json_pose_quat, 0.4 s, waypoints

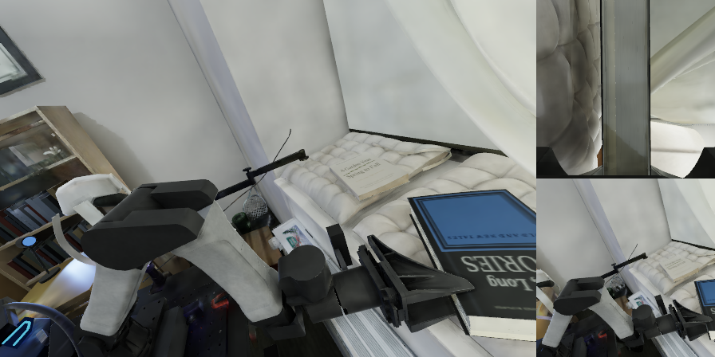R 551 -149 120, 99 -14 0, 0 0 100, 43. Camera 392 -276 446, -1 90 -43, 91 -17 -37
{"arm": {"position": [0.551, -0.149, 0.120], "rotation": [0.533, 0.536, 0.463, 0.464], "gripper": 0.043}}

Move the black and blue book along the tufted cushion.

{"arm": {"position": [0.558, -0.179, 0.112], "rotation": [0.442, 0.464, 0.548, 0.537], "gripper": 0.000}}
